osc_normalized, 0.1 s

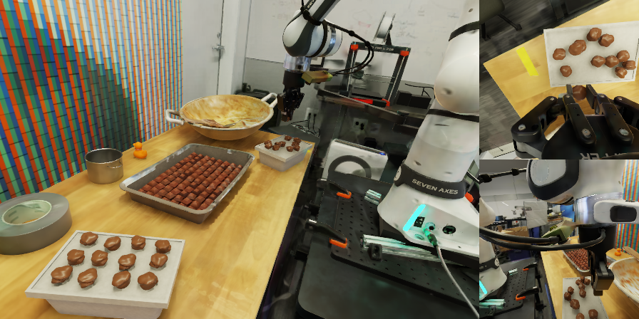R 408 -271 151, 0 -1 -100, 34 94 -1, 23. Camera 194 665 417, 34 -83 -44, -90 -42 11

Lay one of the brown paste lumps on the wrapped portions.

[0.100, 0.143, -0.004, 0.000, 0.000, 0.000, 0.45]
